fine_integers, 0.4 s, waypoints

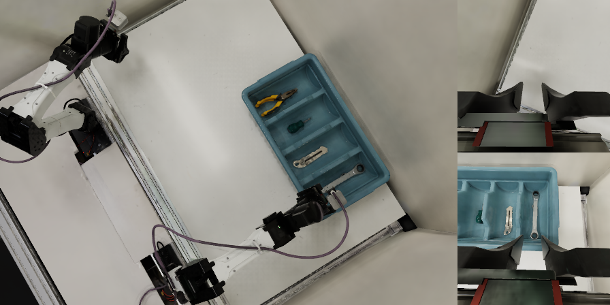R 545 -324 162, 84 0 -54, 0 -100 0, 42. L 249 447 144, 64 27 -72, 39 -92 1, 47. Camera 294 -176 1340, 6 10 -99, 85 -52 0
54477,-32370,16163,27521,-60,15118,4247,24904,44656,14385,-27267,-5660,-11108,4660

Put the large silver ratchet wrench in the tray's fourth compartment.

51692,-32671,16026,27924,-243,14040,4264,24847,44632,14393,-27238,-5561,-11135,4577
